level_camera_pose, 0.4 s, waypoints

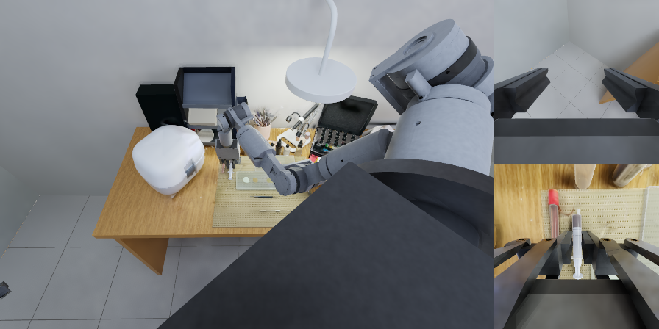R -77 850 664, 1 97 25, 100 0 -3, 13. L -777 790 125, -47 68 56, 75 -2 66, 74. Base. Head -40 52. Camera 873, 0 79 62, 100 0 0
R481712416501597525600500497013 L306698281453568556575498566074 B500500500 E500500

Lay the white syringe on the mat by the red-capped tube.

R481712416501597525600500496027 E501500
